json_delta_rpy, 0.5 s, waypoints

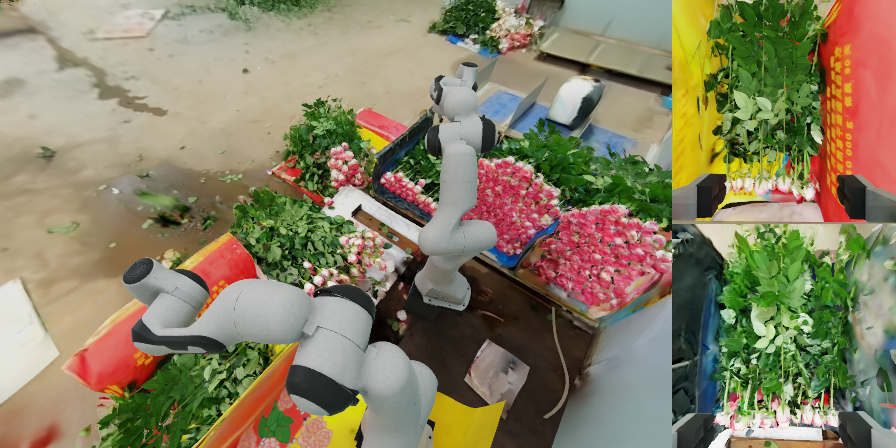R 182 -984 382, 1 -2 -100, -98 21 -1, 78. L 634 319 380, 0 0 -100, 97 -25 0, 77. Camera 96 419 1251, 28 -55 -79, -89 -45 0

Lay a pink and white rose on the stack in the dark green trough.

{"right": {"position": {"x": -0.8, "y": -5.0, "z": -0.7}, "rotation": {"roll": 1.0, "pitch": 0.5, "yaw": 0.1}}, "left": {"position": {"x": -0.3, "y": -0.2, "z": -0.1}, "rotation": {"roll": -0.1, "pitch": 0.0, "yaw": 0.0}, "grip": 1.00}}
